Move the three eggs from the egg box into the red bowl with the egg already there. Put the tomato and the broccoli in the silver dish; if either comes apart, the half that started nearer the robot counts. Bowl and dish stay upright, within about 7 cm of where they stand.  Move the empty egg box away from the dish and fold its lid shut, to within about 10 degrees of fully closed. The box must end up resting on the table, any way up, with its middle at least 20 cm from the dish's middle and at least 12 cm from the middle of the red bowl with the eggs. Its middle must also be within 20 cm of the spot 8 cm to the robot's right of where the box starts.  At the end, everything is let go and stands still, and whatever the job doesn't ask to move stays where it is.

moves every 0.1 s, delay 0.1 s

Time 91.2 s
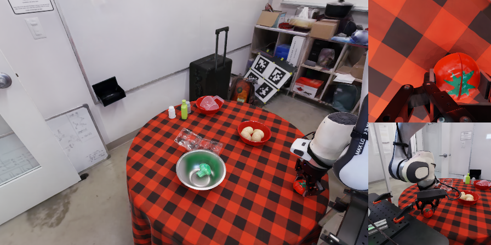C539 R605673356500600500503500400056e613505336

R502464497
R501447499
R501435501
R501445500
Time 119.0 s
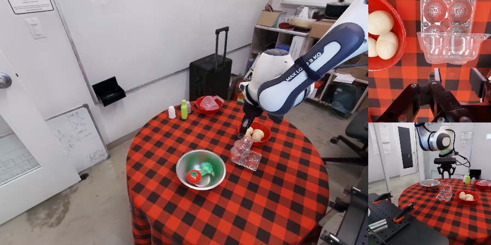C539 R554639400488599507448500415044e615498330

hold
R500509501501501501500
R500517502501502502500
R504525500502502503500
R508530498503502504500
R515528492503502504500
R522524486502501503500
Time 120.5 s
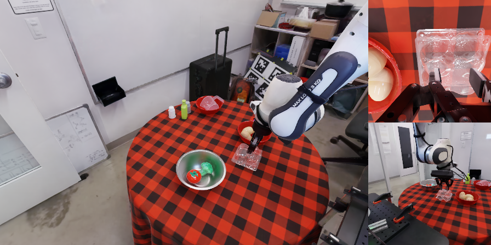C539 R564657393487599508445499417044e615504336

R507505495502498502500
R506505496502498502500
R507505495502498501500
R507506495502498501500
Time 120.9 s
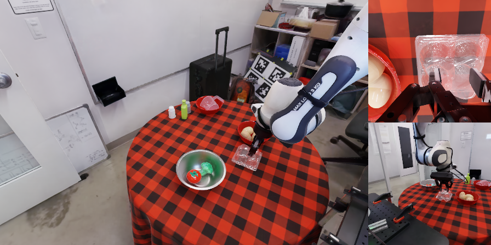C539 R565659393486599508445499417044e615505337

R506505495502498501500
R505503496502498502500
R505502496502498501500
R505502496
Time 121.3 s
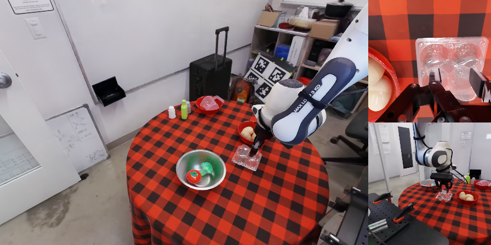C539 R566660392486599508445499417044e615505338

R505502496
R505502496
R505502496
R505503496
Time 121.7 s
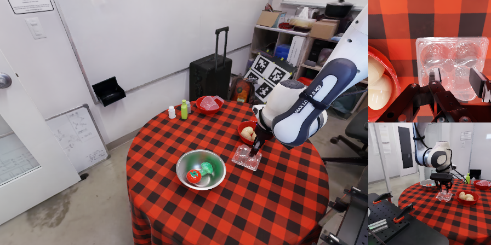C539 R566660392485598509445500416044e615505338

R504503496
R504503496
R504503496
R504503496
R504493496
R505482496
R505460496499500500529
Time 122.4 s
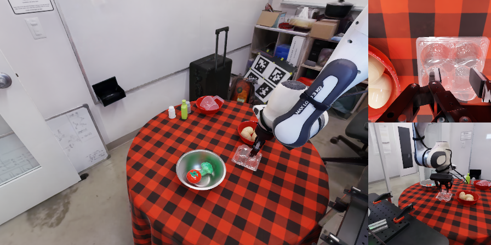C539 R566660392485598510446500416044e616504337

R504439496499500500529
R503432496499500500540
R504434494499500499534
R504452492498501499525
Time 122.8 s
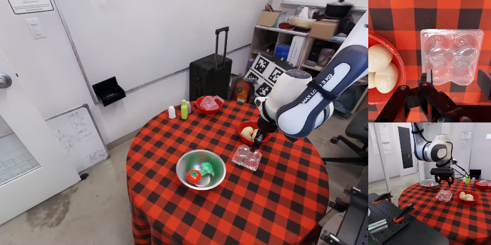C539 R566647394484598511447501415071e619498332

R503470490498501499516
R502483491498501500508
R501490492
R500491494
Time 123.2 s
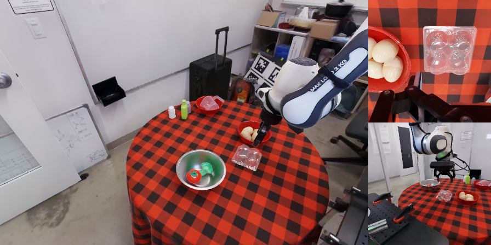C539 R567642393486598511447502415088e621493327

R499490496
R499490497
R500492498
R500495498
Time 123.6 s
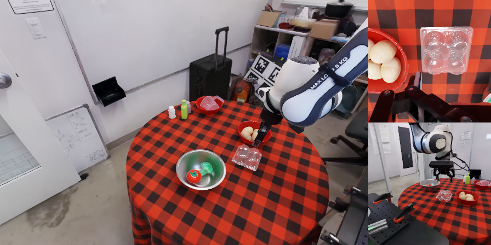C539 R567640392485598510446500416088e622492326

R501498498
hold
hold
R499502501
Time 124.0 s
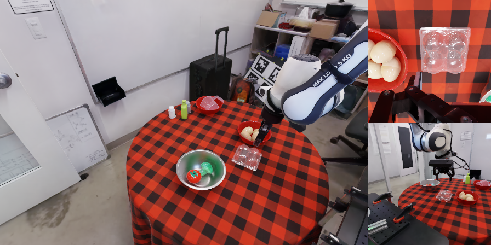C539 R567639391485598510446500416088e622491325

R499501502
R499501502
R499501502
R499501502
R499501502
R499501502
R499501502
R499501502
R499501502
R499501502
R499501502
R499501502
R499501501
R499502501
R499502501
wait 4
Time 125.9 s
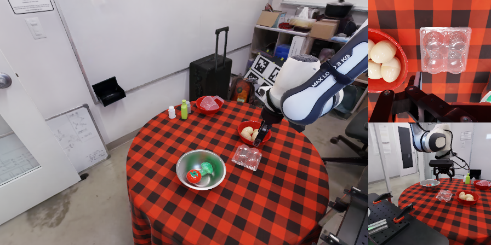C539 R567639391485598509446500416088e622492325

hold
hold
hold
hold
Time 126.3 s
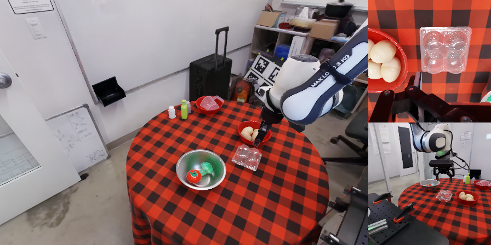C539 R567640392485598509446500416088e622492325

done
